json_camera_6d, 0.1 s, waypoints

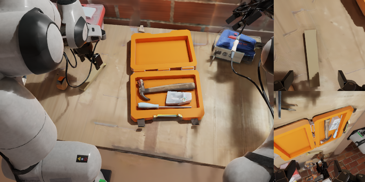R 387 -273 921, -72 57 40, -2 56 -83, 79. L -217 -123 1050, 6 53 85, 82 45 -34, 89. Camera 915, -8 -52 -85
{"right": {"position": [0.387, -0.273, 0.921], "rotation": [0.694, 0.606, 0.389, -0.025, 0.559, -0.828], "gripper": 0.079}, "left": {"position": [-0.217, -0.123, 1.050], "rotation": [0.564, -0.718, 0.409, 0.824, 0.452, -0.342], "gripper": 0.089}}

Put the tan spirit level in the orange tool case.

{"right": {"position": [0.387, -0.273, 0.921], "rotation": [0.692, 0.609, 0.387, -0.028, 0.558, -0.829], "gripper": 0.080}, "left": {"position": [-0.231, -0.127, 1.062], "rotation": [0.511, -0.750, 0.420, 0.856, 0.400, -0.327], "gripper": 0.089}}
